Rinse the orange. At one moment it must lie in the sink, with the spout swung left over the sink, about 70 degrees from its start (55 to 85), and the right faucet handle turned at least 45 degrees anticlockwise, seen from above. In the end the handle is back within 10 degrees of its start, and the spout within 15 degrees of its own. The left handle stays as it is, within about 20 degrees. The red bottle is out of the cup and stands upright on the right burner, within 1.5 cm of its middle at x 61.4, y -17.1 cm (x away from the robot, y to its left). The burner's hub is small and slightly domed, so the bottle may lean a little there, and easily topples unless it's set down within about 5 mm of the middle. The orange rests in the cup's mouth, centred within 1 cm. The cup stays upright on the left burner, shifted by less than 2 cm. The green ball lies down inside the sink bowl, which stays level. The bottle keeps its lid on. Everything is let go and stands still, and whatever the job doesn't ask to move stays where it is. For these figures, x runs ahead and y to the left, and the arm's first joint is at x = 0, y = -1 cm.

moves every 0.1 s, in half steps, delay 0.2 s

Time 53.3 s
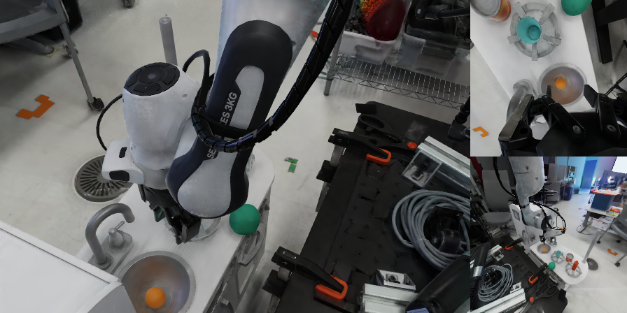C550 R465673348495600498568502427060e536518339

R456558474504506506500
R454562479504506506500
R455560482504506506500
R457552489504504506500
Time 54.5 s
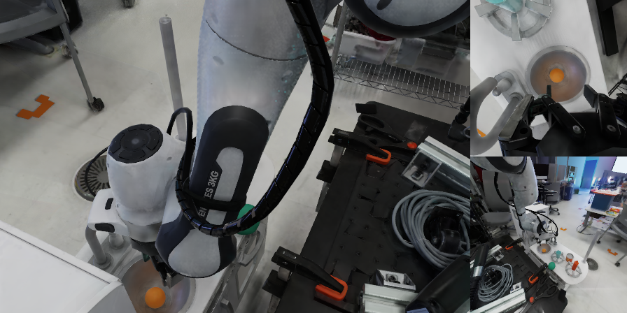C550 R460688338494600498567502425060e529531331

R473520503505504504500
R476516506505504504500
R478514507505502504500
R481512506
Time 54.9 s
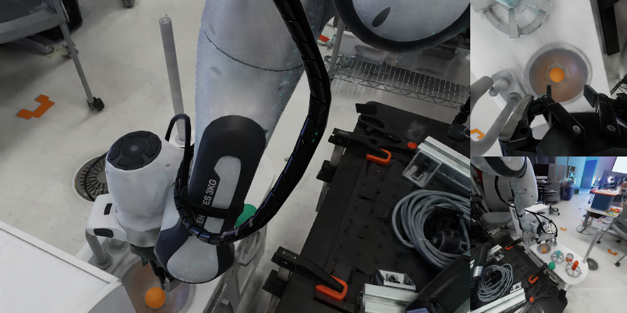C550 R459689337494600498566503425060e529533331

R482512504
R484512503
R487510500
R493506502
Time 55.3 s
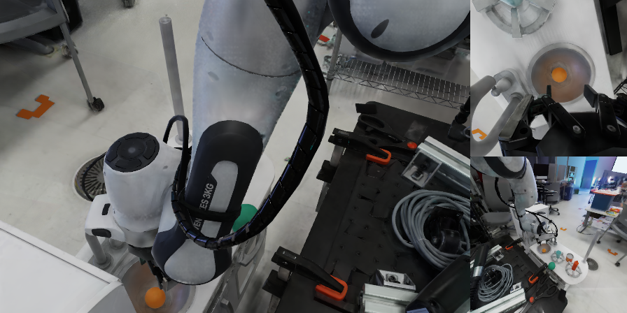C550 R457690338493600500566504425060e528534330

R497502503
hold
hold
hold
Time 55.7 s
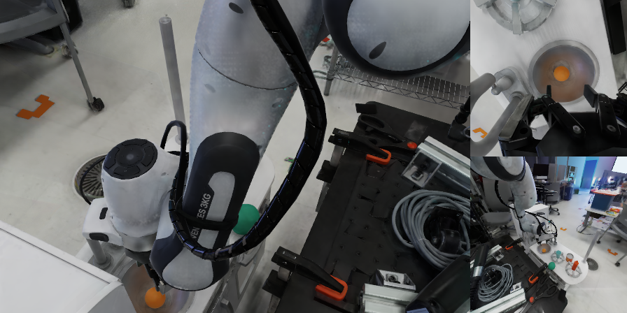C550 R456691338492600501566506425060e528536328

R503498499
R503498499
R503498499
R503498499
R503498499
R503498499
R501518498
R501540496
R499570497
R492592497
R488592498
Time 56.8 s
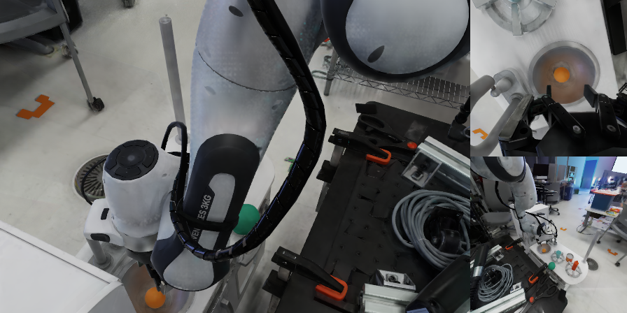C550 R457694338493600501566505425060e528539329

R484588498
R481576500
R479564499
R480554497
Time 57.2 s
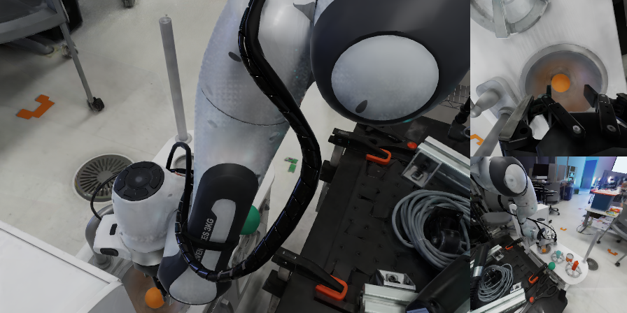C550 R457706338494600501565505425060e528549328

R482540498
R484534496
R486528497
R489528496
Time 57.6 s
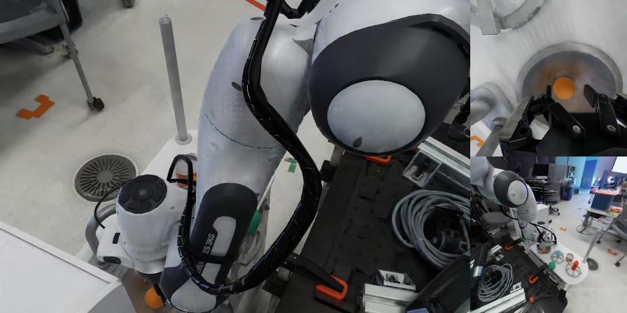C550 R456712338492600501565506424060e528557328

R491528495
R493528495
R496524494
R498520495
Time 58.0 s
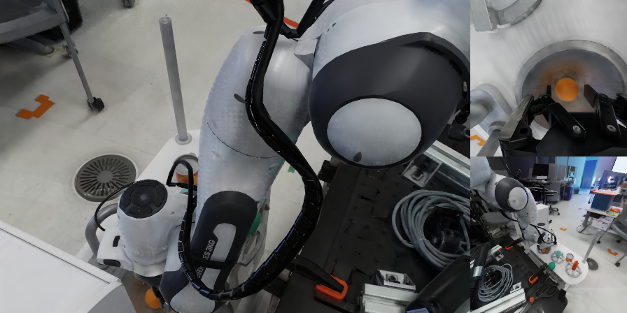C550 R455715338491600501565506424060e529560328

R498516495
R498512495
R498510495499498496492
R499508496499498496492
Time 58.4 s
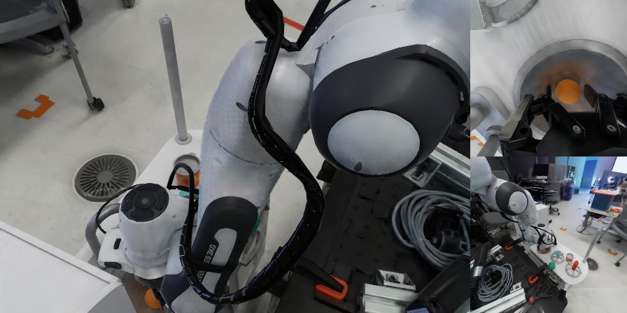C550 R455716338491600501565507424060e529562328

R500508494499498496494
R499508496
R499506496
R499504497
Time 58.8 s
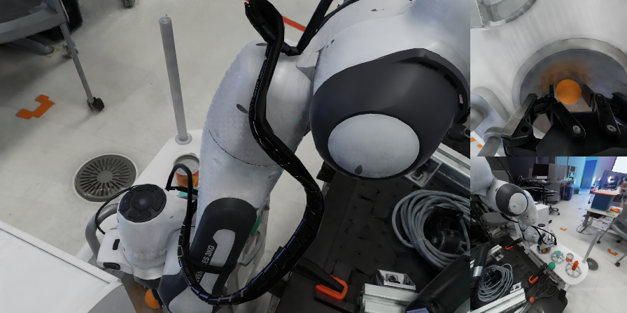C550 R455717338492600501565506424052e530563328

hold
hold
hold
hold
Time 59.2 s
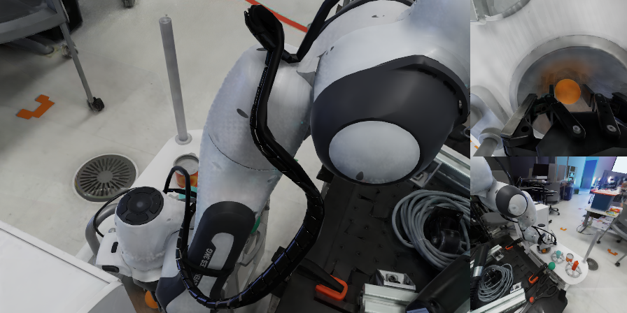C550 R454718337492600501565505424052e530564327

R501498503500500500460
R502498501500500500460
R502498501500500500460
R502498501500500500460
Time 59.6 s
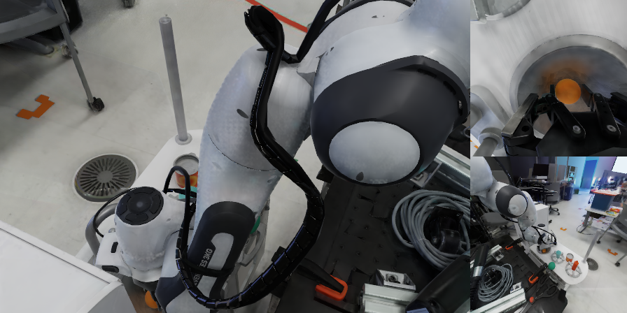C550 R454718337492600501565505425042e530564327

R502498501500500500460
R504498501500500500460
hold
hold
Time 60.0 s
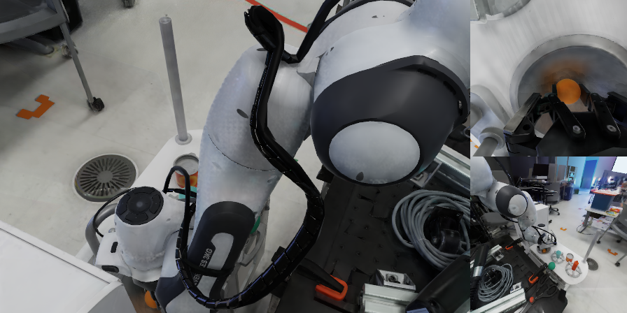C550 R454718337492600501565505425042e530564327

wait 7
R504470501
R504440501
R506396500
R506360500
R515336505
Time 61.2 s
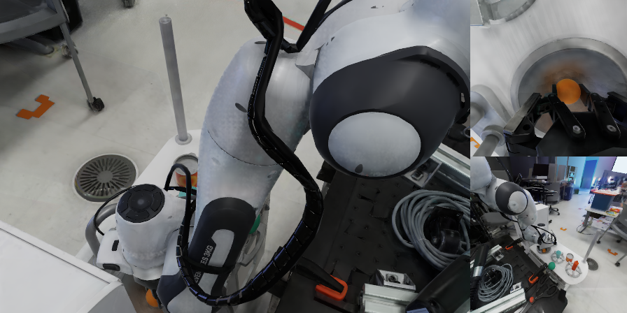C550 R455713337492600501566506425042e529557328

R524326511499498497490
R540336538499494496490
R552350561499490496490
R560390577498486493490
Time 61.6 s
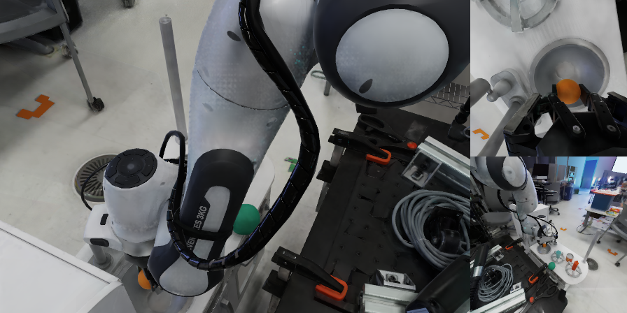C550 R455691340492600501566506425042e529538330

R558424582498484493490
R551450578498484493490
R530470551498486495490
R522480550498486495490
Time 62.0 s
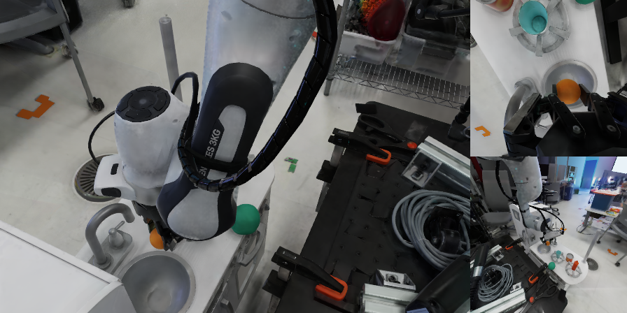C550 R463678354494600501571505429042e533523337

R516486555498484495490
R515488569498484493490
R509488558499488496490
R502496560499488497490
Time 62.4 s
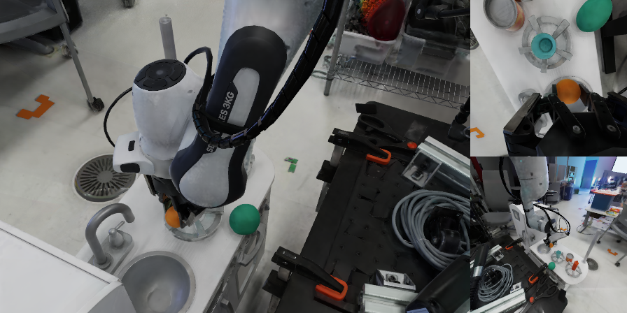C550 R469677363497600500575502434042e537521344

R494502553499488497490
R491506550499488497490
R486510546501490498490
R483514541501492498490
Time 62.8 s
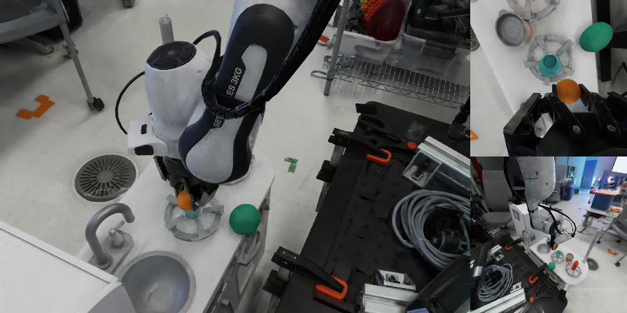C550 R473676372499600499578500438042e540521349

R479514529500494500490
R477518524
R477518524500494500490
R477518524
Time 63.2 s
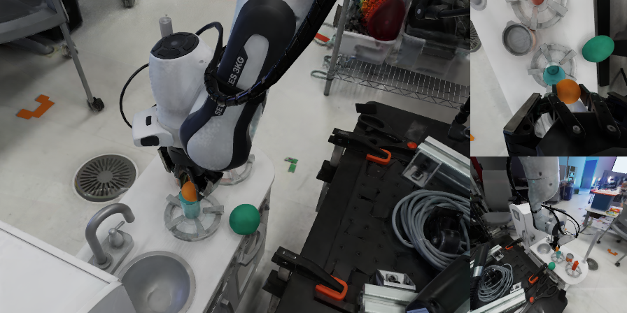C550 R474676376500600500580500440042e541521351

R478518526
R478518526500496500490
R478518526
R476514519
